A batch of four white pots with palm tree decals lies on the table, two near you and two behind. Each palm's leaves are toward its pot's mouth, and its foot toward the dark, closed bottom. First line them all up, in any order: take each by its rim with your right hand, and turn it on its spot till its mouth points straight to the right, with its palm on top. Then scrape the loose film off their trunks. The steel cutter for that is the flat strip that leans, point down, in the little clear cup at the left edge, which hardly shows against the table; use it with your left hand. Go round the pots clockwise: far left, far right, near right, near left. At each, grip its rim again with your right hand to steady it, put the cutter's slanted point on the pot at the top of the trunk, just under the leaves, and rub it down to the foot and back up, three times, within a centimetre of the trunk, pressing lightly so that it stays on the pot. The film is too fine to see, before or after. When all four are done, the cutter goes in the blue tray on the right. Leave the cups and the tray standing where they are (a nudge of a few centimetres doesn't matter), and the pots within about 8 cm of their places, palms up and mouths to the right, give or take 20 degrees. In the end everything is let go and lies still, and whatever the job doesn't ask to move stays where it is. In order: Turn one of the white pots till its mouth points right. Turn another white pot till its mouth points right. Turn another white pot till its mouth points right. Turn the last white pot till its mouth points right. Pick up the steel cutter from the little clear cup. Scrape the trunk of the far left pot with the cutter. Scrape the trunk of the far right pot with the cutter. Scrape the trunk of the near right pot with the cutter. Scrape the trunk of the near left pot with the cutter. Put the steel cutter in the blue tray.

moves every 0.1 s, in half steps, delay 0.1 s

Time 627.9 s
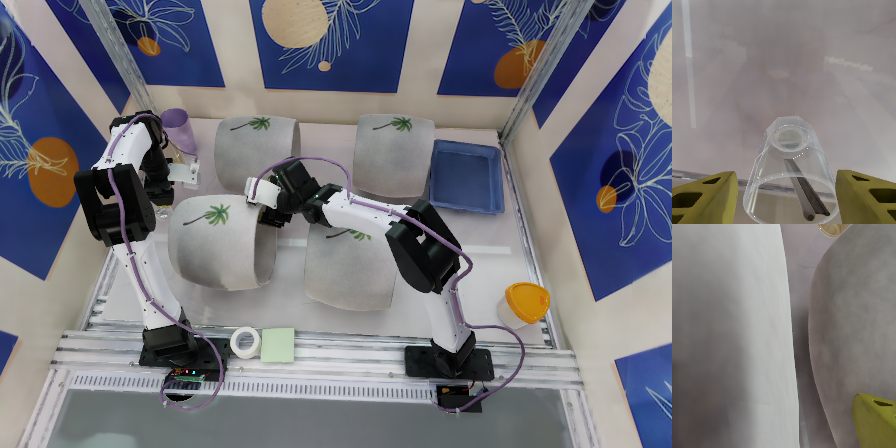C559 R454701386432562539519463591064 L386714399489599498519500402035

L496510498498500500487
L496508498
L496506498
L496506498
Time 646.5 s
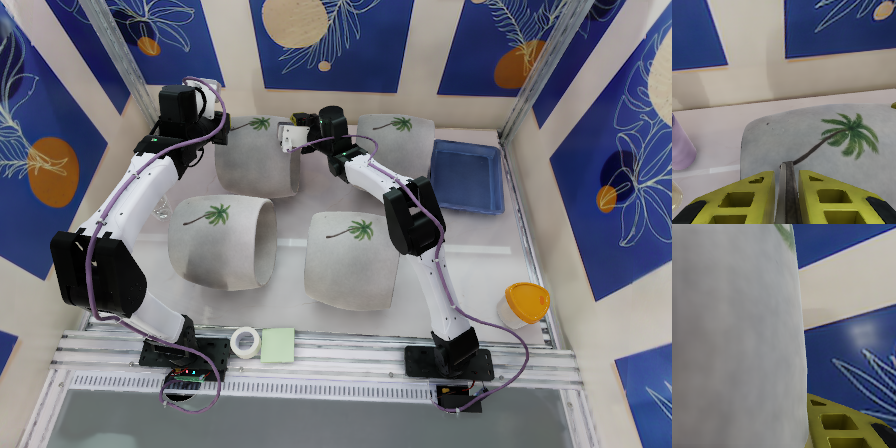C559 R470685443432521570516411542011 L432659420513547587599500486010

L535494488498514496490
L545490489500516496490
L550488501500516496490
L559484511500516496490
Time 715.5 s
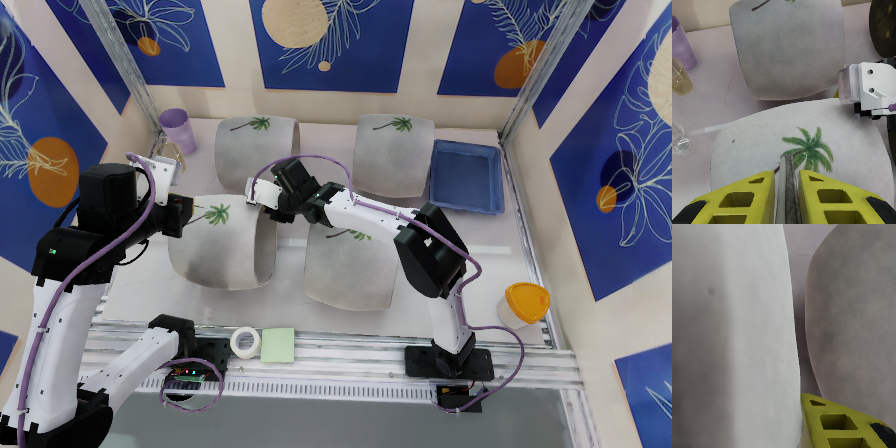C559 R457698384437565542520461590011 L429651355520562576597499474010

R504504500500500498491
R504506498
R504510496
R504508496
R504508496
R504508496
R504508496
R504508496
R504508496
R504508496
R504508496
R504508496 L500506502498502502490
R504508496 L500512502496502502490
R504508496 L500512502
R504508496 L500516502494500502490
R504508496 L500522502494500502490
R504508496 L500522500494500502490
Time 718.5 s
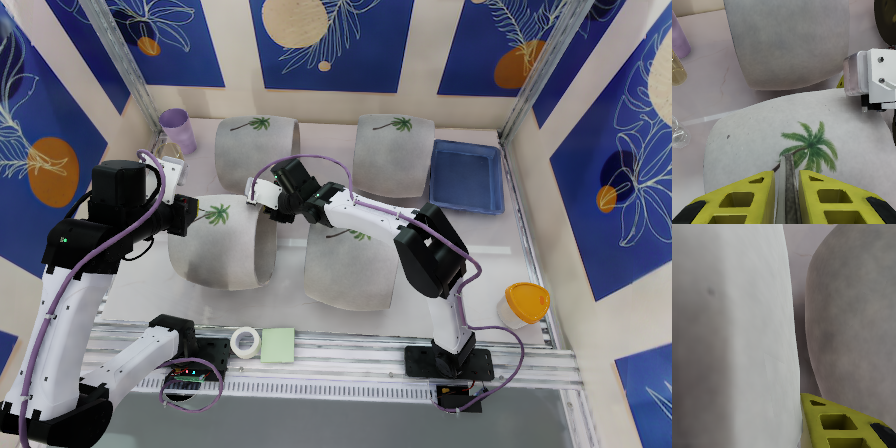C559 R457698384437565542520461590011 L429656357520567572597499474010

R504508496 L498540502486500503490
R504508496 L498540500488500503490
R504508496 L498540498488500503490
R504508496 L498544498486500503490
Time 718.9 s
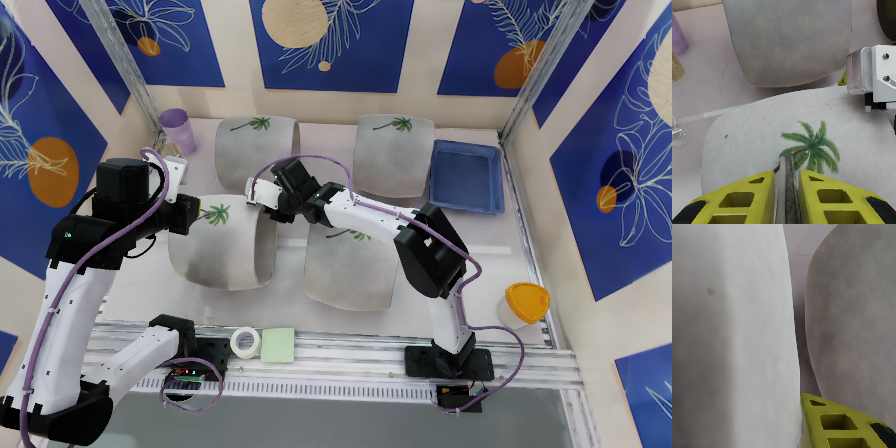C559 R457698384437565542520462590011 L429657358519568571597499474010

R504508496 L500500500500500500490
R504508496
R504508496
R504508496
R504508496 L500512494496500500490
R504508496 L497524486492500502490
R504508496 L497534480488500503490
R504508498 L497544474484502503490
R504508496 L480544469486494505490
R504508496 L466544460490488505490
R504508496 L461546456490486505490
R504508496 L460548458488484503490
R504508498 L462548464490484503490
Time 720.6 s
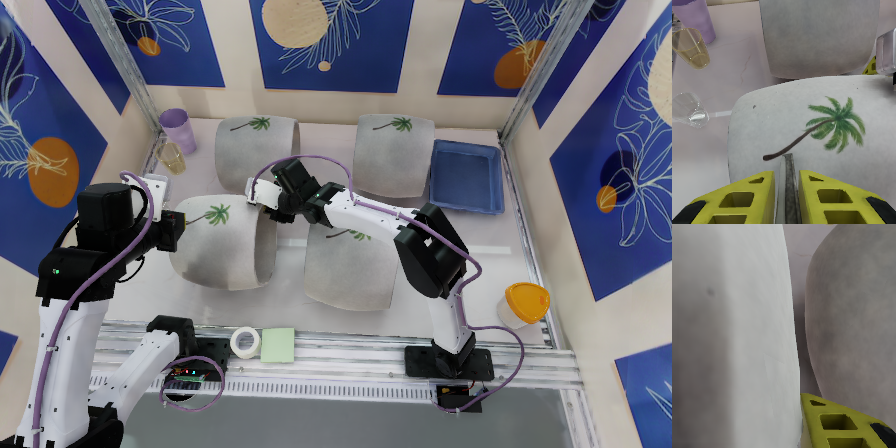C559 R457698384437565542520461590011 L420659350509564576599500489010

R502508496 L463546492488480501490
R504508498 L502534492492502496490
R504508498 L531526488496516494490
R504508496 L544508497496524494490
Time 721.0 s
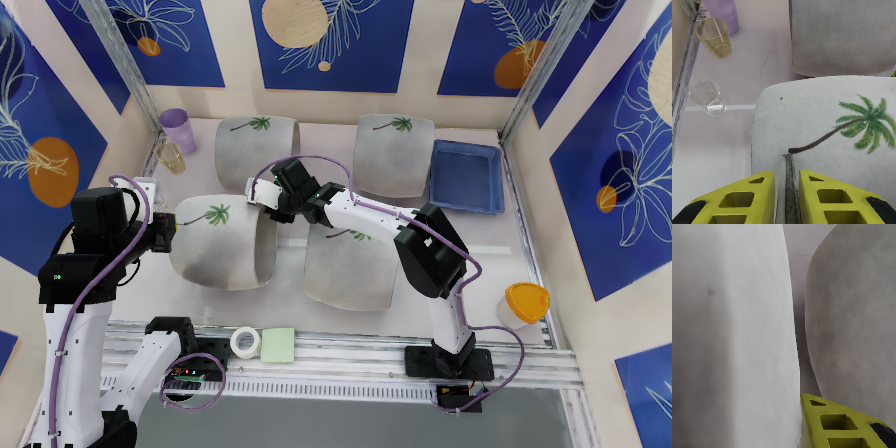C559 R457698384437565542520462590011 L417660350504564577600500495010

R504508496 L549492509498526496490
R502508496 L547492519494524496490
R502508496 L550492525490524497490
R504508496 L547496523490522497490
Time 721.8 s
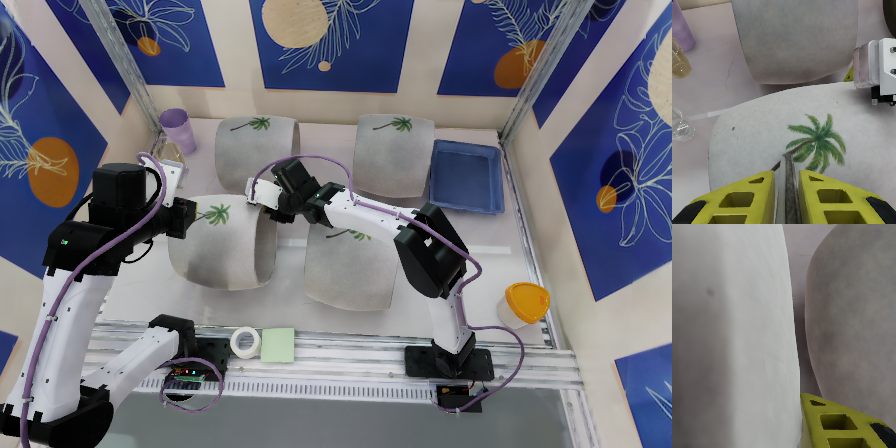C559 R457698384437565542520462590011 L429657357518568571597500474010

R504508496 L470538468492488502490
R504508496 L464542466490486503490
R504508496 L466546466490486503490
R504508496 L470546470488488501490
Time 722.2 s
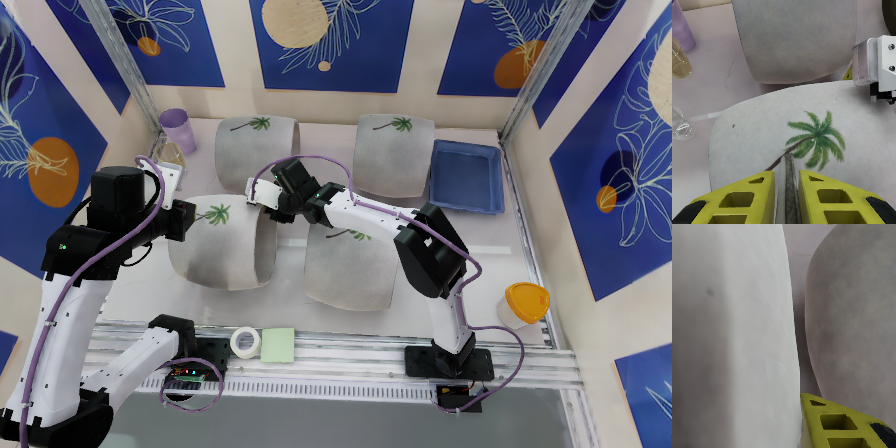C559 R457698384437565542520462590011 L426657353516566573598501478010

R504508496 L468544472492486500490
R504508496 L462546470494482500490
R502508496 L460548472492480500490
R502508496 L457548478492478500490
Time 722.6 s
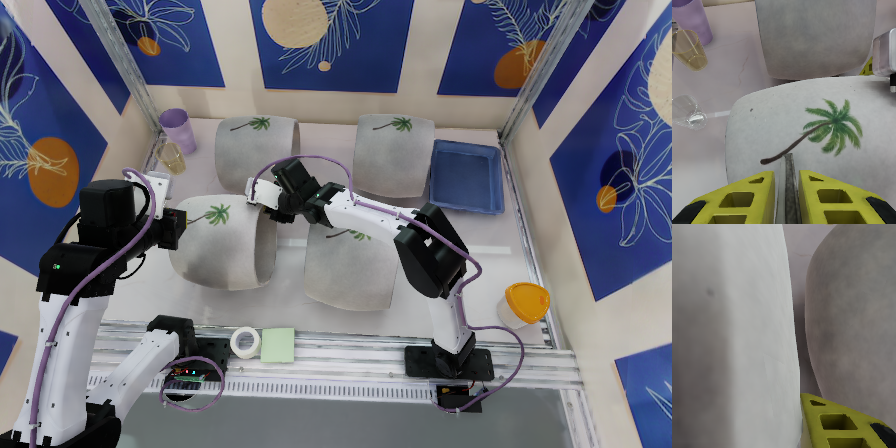C559 R457698384437565542520462590011 L422658350511564576599501485010

R504508496 L459546486488478501490
R504508496 L463546492488480501490
R502508496 L502534492492500496490
R502508498 L531526488496516492490
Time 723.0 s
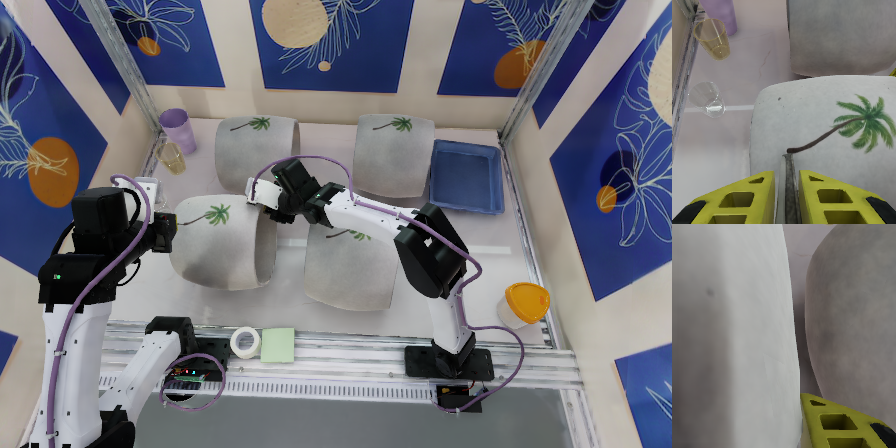C559 R457698384437565542520462590011 L416660350504564577600501495010

R502508498 L544508497498522494490
R502508498 L549494509498526494490
R502508496 L549492519494524494490
R502508498 L548492527490522497490
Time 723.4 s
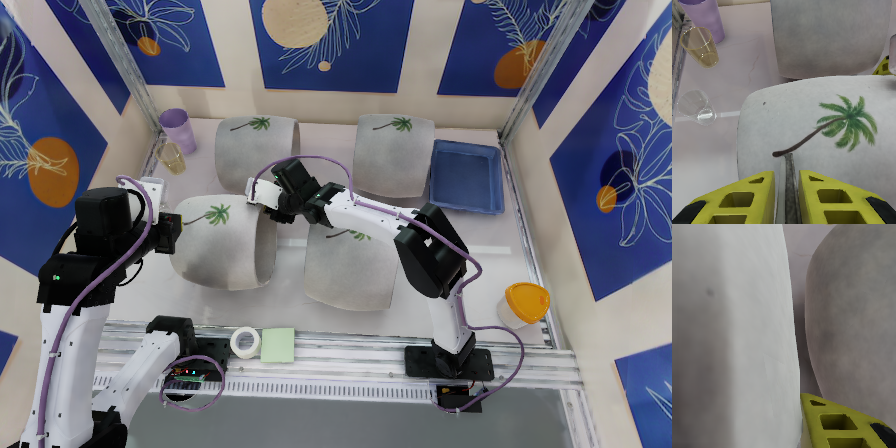C559 R458698384437565542521462590011 L421658351511564576599501486010

R502508496 L550494525488522497490
R502508496 L547498521488522497490
R502508498 L539502512490516497490
R502508496 L534504502492516496490
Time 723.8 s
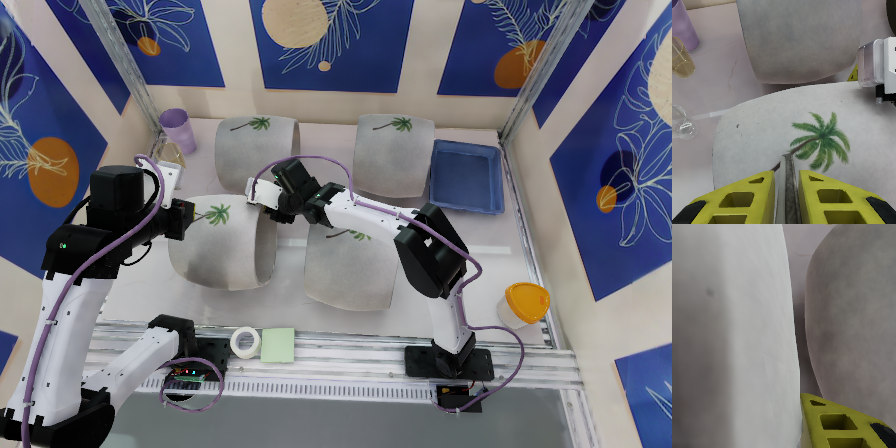C559 R458698384437565542521462590011 L428657356518568571597501475010

R502508498 L501520482492502498490
R502508498 L468538468492488502490
R502508496 L464540466490486503490
R502508496 L466546464490486503490
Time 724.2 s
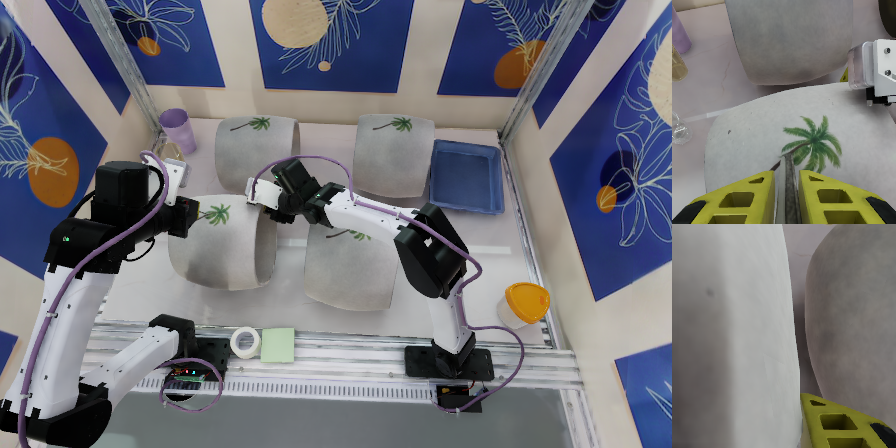C559 R458698384437565542521462590011 L427657354517567573597501477010

R502508498 L472546468488488501490
R502508498 L468544472492486500490
R502508498 L462546470494482500490
R502508498 L458548472494480500490
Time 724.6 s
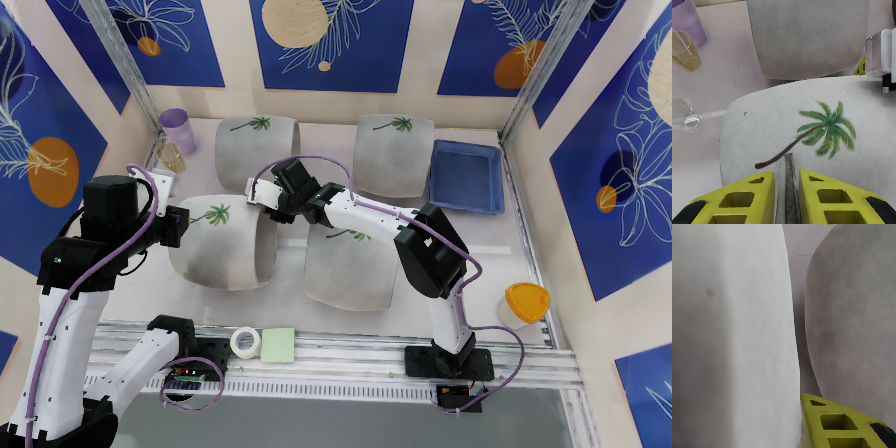C559 R458698384437565542521462590011 L423658351513565575598501483010

R502508496 L455548479492476500490
R502508496 L459546488488478501490
R504508498 L466544494486480499490
R502508496 L500534492492500496490
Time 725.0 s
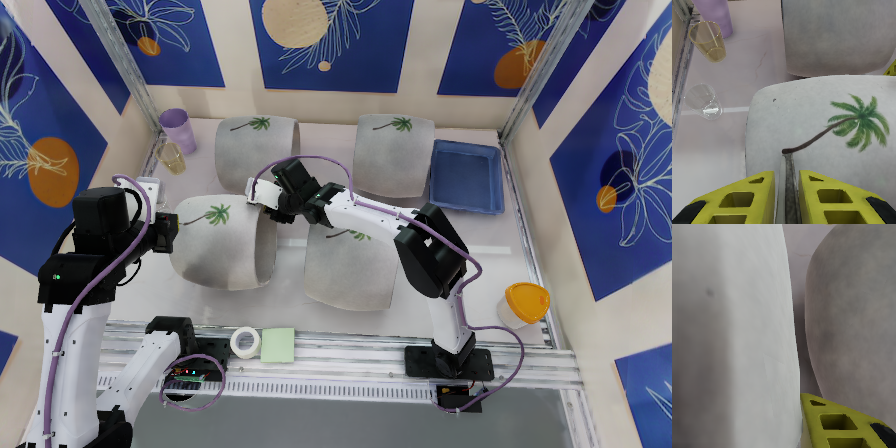C559 R458698384437565542521462590011 L417660350504564577600501495010

R502508496 L531526488496516492490
R502508496 L546508499498524494490
R502508496 L551492511498526494490
R502506496 L549492519494524494490
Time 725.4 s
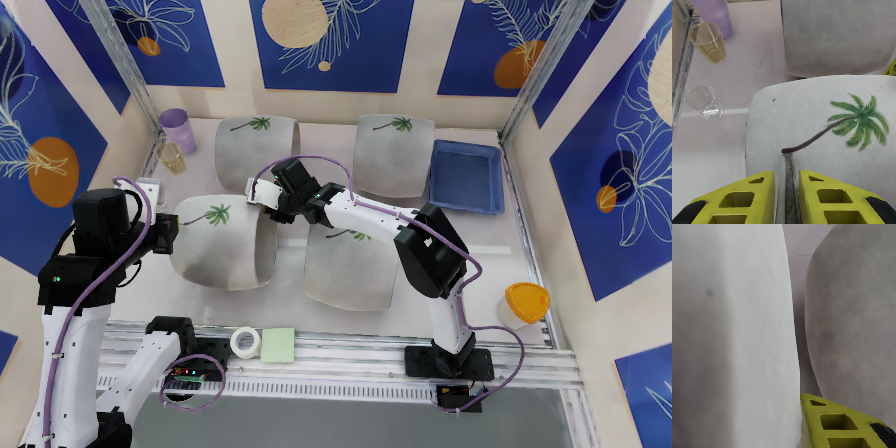C559 R458698384437565542521462590011 L420659350509563577599501488010

R502508496 L548492527490522495490
R502508496 L547496523490522497490
R502508496 L549498519488522497490
R502508496 L543500512490520497490
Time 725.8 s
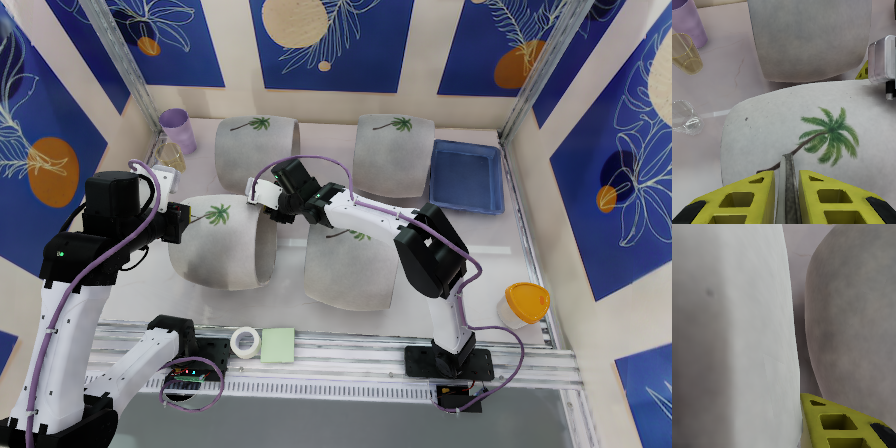C559 R458698384437565542521462590011 L427657356517567572597501477010

R502508496 L536502506492516496490
R502508496 L522502497496510494490
R502508496 L514498493500506494490
R502508496 L502486492506500496490
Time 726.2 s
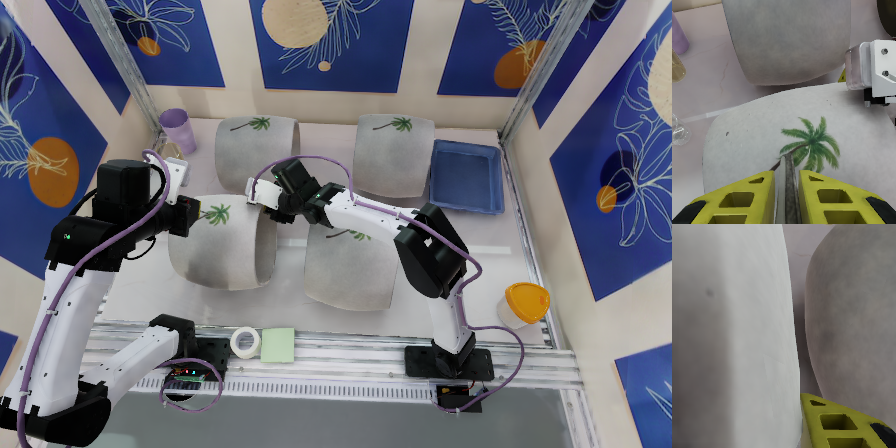C559 R458698384437565542521462590011 L429657357519568571596501473010

R502508496 L494474492512498495490
R512502493500500498540 L494464492516498493490
R518496491500500498540 L495458490518498493490
R521490489500500498540 L497456490518500493490
R516468493502498502517 L498460494516500495490
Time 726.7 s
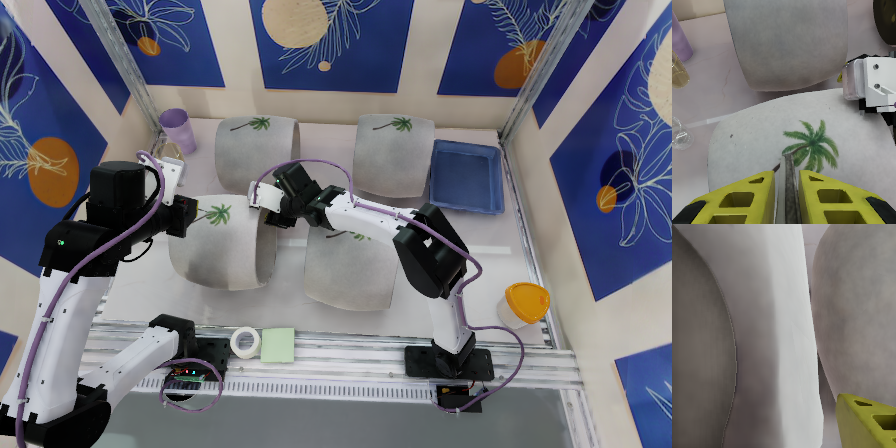C559 R459701383439567542521462590055 L429653355520564574596501474010

R518464493502498502510 L498468496512500495490
R518460493 L498472496510500495490
R520458493 L498472496512500495490
R522454491 L498472494512498495490
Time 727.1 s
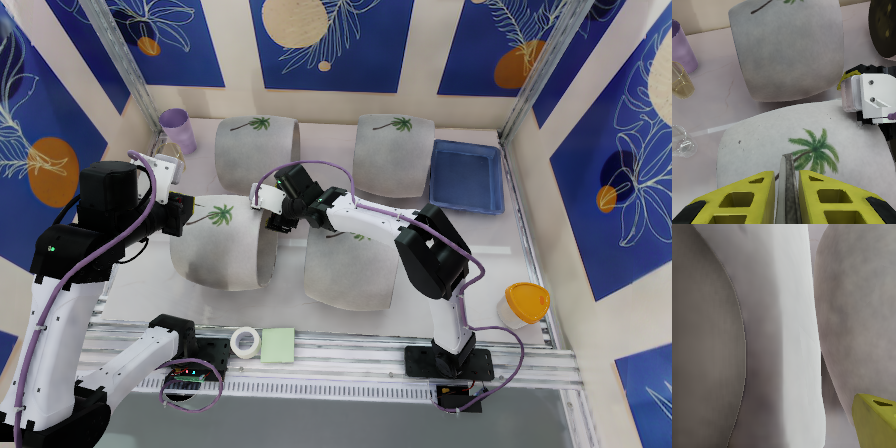C559 R461702382439568542520462590064 L429649355520561577596501474010

R518452493 L498476494510498495490
R514452493 L498480496508500496490
R512456495 L498486498506500496490
R512460495 L500490498506500496490
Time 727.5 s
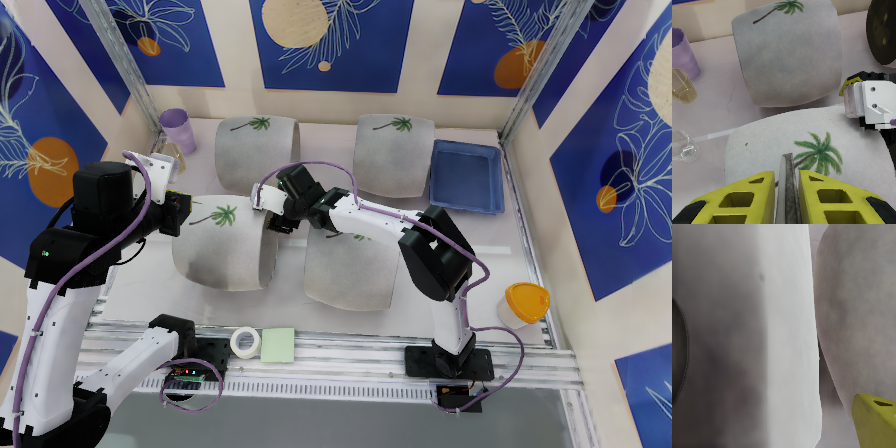C559 R461701381439567542520462590064 L429647354521559578596501474010

R512462495 L500490498506500496490
R510460495 L500490498506500496490
R510464497 L500492500
R506476500 L502494502
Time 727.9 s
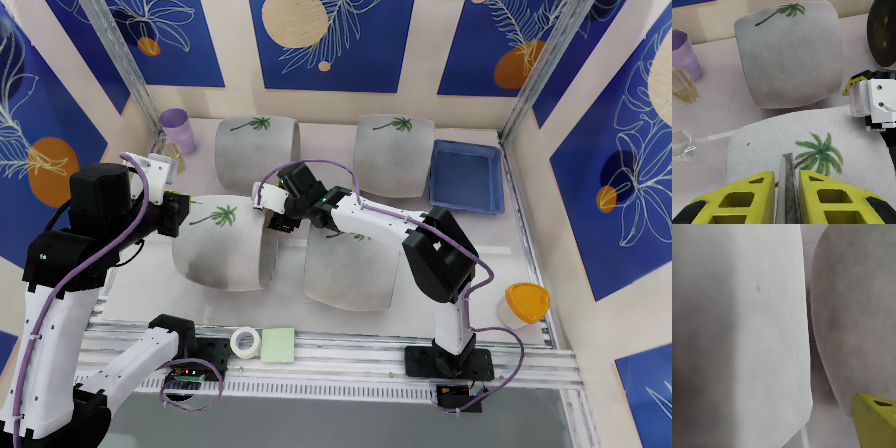C559 R462696381438566543521461590064 L428646354520557579597501475010

R502492500 L504496502
R498502500 L504498502
R496502498
R494500500
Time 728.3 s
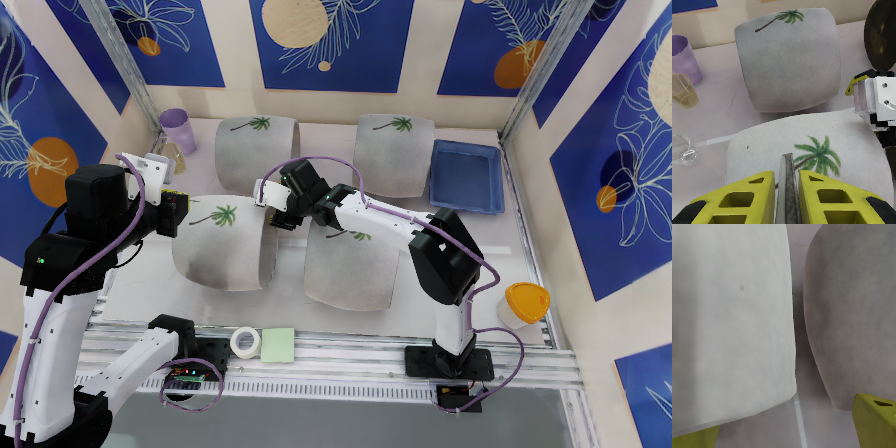C559 R463696381439566543520461590064 L428645354522556580597500474010

R494498500
R494498502
R494498502 L500504500
R496498502 L500504500
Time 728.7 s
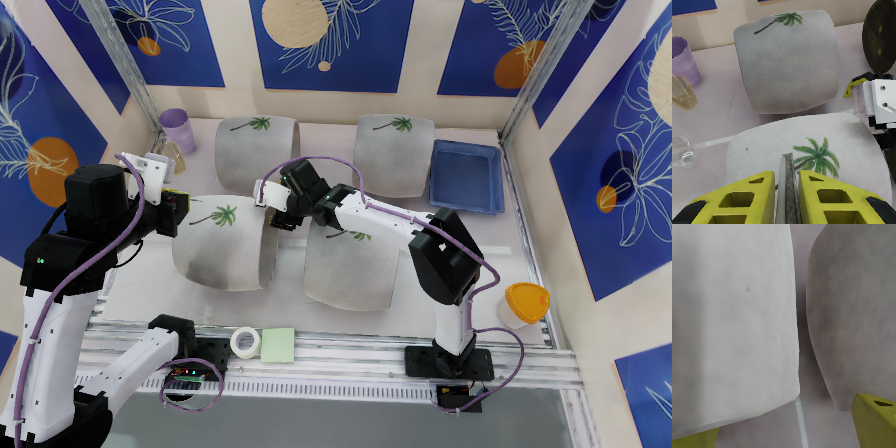C559 R463696381438566542520461590064 L429645354522555580596500474010

R496498504 L500504500
R496498504 L500504500
R498500502 L500504500
R498504502 L500504500
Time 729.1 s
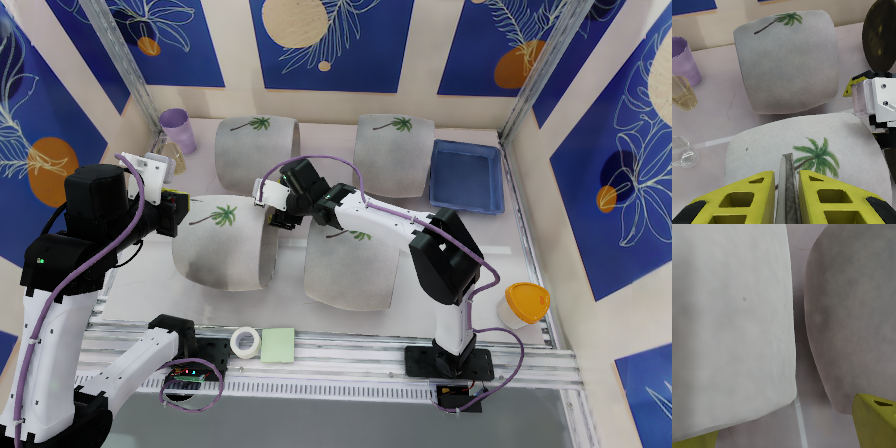C559 R463695381437566542520461590064 L429645354522555580596500474010

R500506500 L500504500
R500506500 L498504500
R500506500 L498504500
R500506500 L498504500
R500506500 L500504500
R500506500
R500506500
R500506500
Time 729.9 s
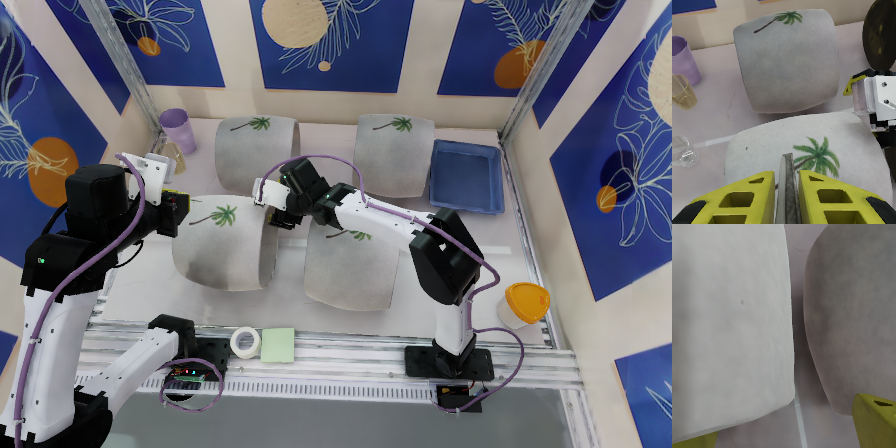C559 R463695381438566542520461590064 L429645354522556580596500474010

R500506500
R508500498
R518494493
R534468492 L504484502500502500490
R550442491496498500500 L506468504500504500490
R550412495 L514464505500510498490
R542386500496494502500 L520464505502514498490
R526374504496492504500 L526476498500518498490
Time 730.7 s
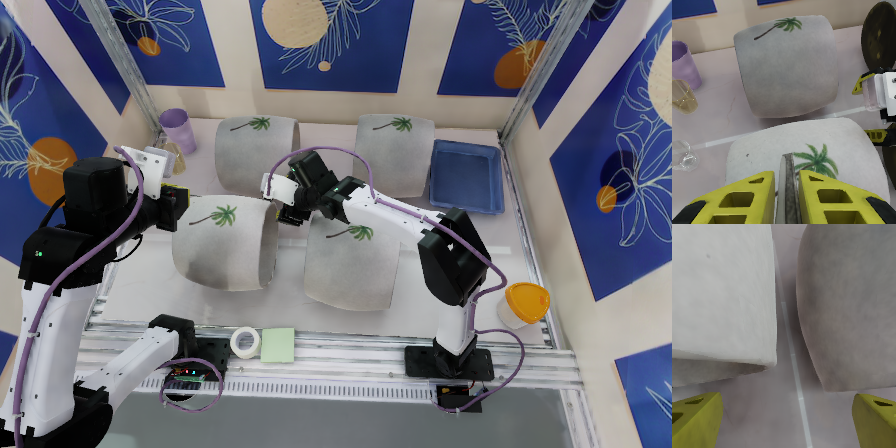C559 R469689384439567541521463591064 L430642356523555580596499472010

R528378498492488504494 L536484500502524498490
R535396490488486503494 L542486502504530498490
R541416484484484499500 L546486503506532496490
R548444471478478499495 L563488510508542494490
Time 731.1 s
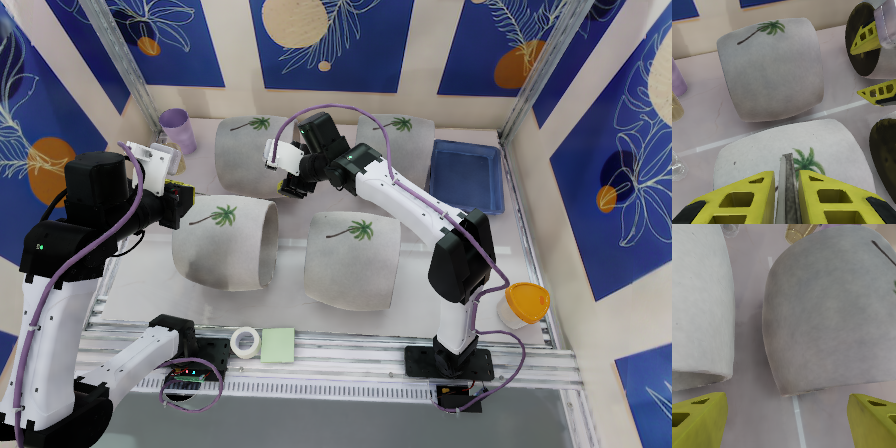C559 R472668388433563540520464591059 L433642356531555577593498464010

R554464461472472500495 L575492518510548493490
R557492453468468500494 L585500523510556493490
R555500447466466500500 L589504523510560491490
R549496443468464504494 L593502519512562491490
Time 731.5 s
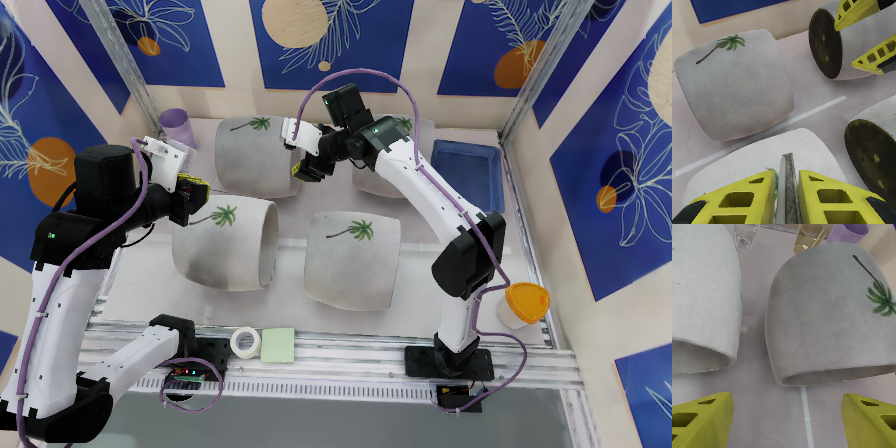C559 R482660387428564525510474596051 L444643359550553569582496444010

R545486441470462506495 L593500515513562489490
R543482439471464510495 L593498511515562489490
R540482436471464510500 L591500509515564487490
R540488432469466510500 L591500507517564487490
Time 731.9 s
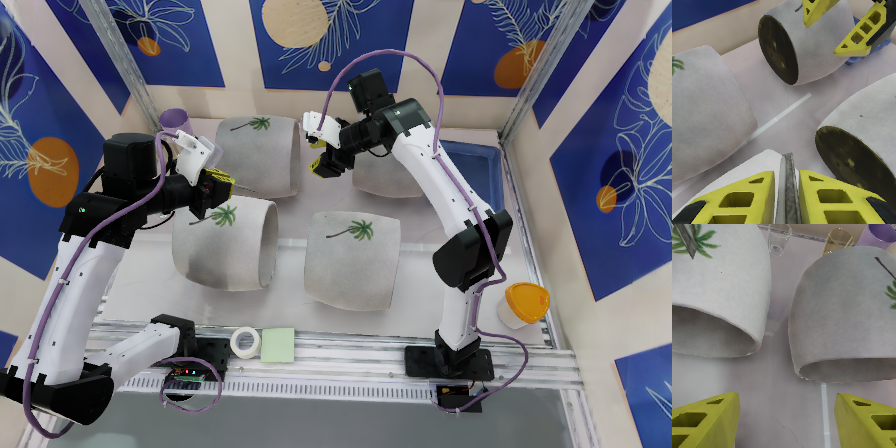C559 R489656384423563512500481598046 L454646363566550557568494427010

R538492430469466512500 L590500505517564485490
R534496428467468512500 L588502501515562485490
R526498428469472512500 L578502499515558485490
R518496435473476510500 L564498496513548487490
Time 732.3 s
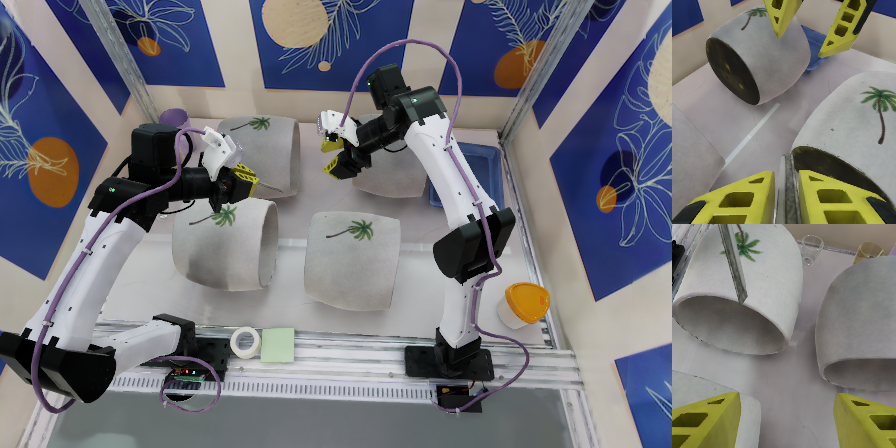C559 R494654379420559497488490599046 L465649366581543540547494412010

R503502440476482507500 L552498491513540489490
R491506448478486507500 L543496487509534489490
R485512455480490505500 L537498488508530492490
R485514457480492503500 L533502490506526494490
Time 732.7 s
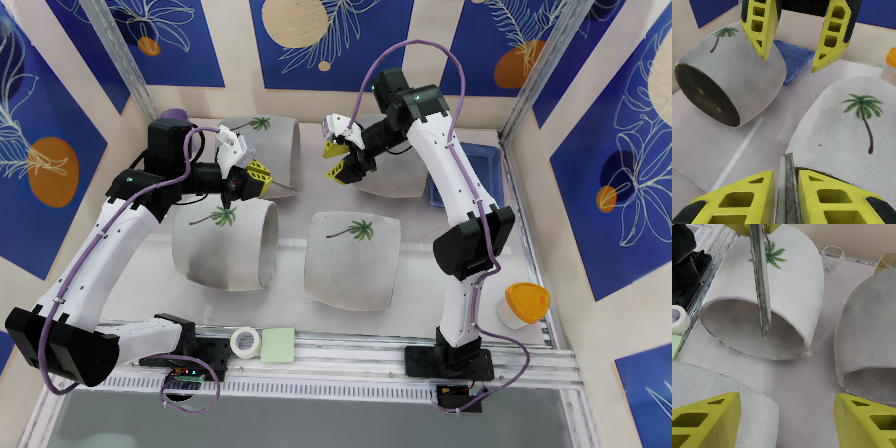C559 R495656376419557488483496598046 L470649366587538531534497406010

R483508457484492503500 L529504490504524494490
R480500459486492505500 L527504488504522494490
R482496459488494505500 L527504488502522494490
R484496461488496507500 L525506489502522496490
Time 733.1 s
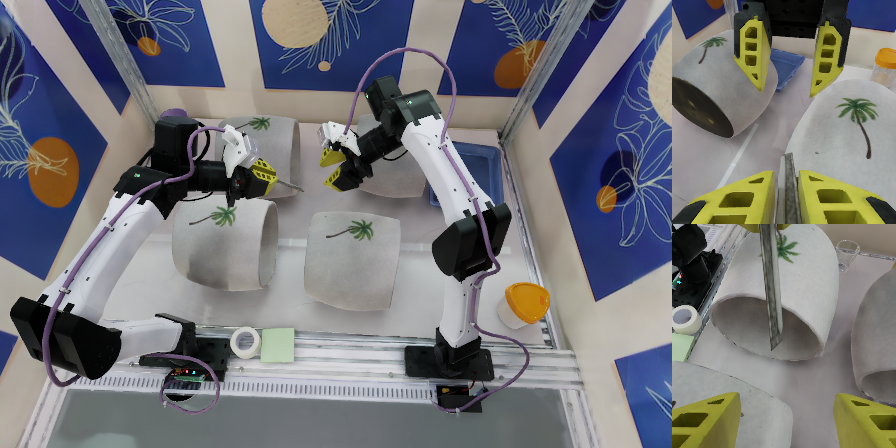C559 R493659374419557485481499598046 L472649367589536527529499404010

R488492465490496505500 L521506489500518496490
R492480466492496506500 L517502489500516496490
R494470468496496506500 L515498487500514496490
R496470468496498506500 L513498487500512496490
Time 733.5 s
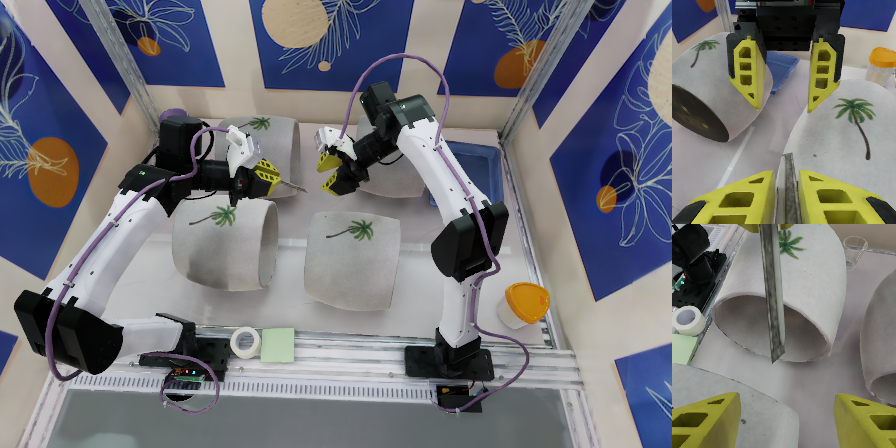C559 R492662373420557483481501598046 L474650367590536524526499404010

R496470468496498506500 L513500487498512498490
R496472468496496506500 L513500487498512498490
R498476470496496506500 L511500489498510498490
R501486478494498504500 L506498492500506498490
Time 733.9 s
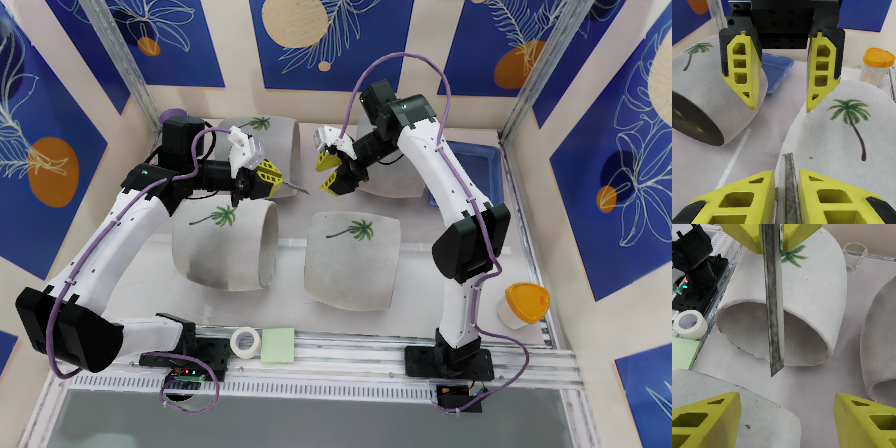C559 R491658371418555483479499598046 L475651366591535520522498403010

R501498486494500500500 L502494494
R502506492494500498500 L500496496
R502508498 L500496498
R502506500
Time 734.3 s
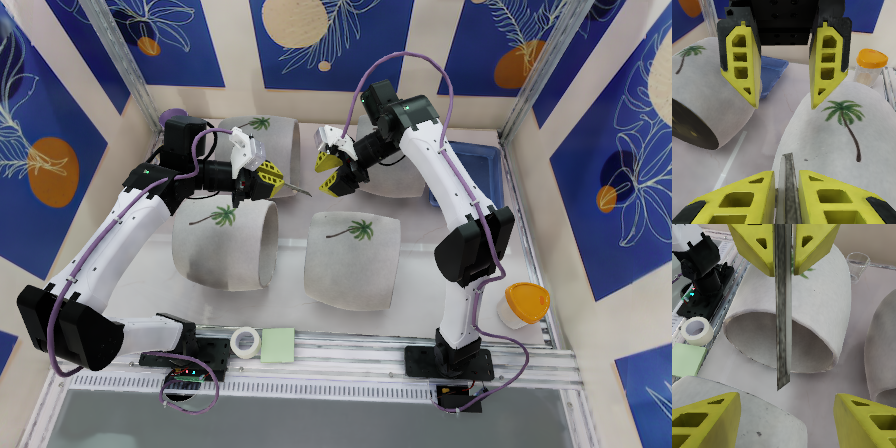C559 R491657370418554482479501598046 L475650366592535519521498402010

R502504500
R502504500
R500504500
hold
hold
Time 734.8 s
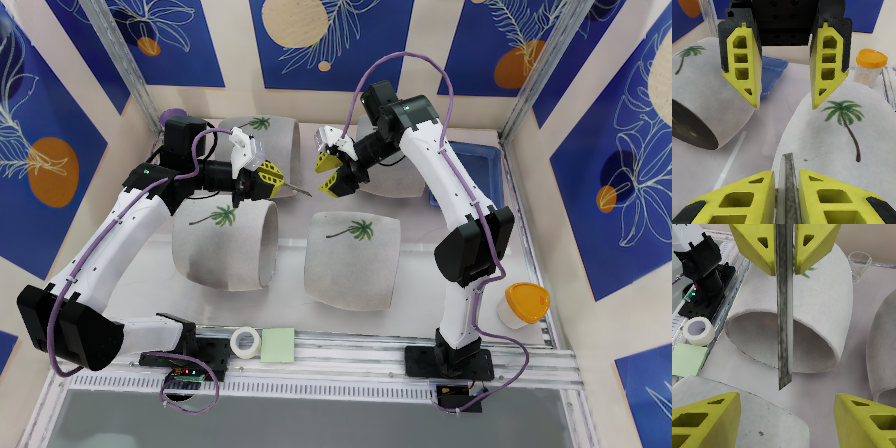C559 R491657369418554482479501598046 L475650365592535519521498402010

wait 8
R492506500
R486510499
R474518496
R470522496
R470516500
